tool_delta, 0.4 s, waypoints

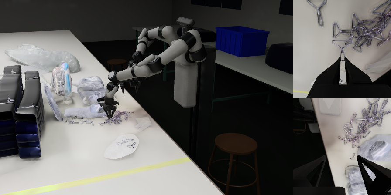R -115 678 1970, 0 100 1, -95 0 -31, 89. L -226 759 1732, 0 100 1, 76 -1 65, 12. Camera 830, 0 34 94, 100 0 0

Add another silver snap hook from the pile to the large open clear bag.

L346501481499499478488
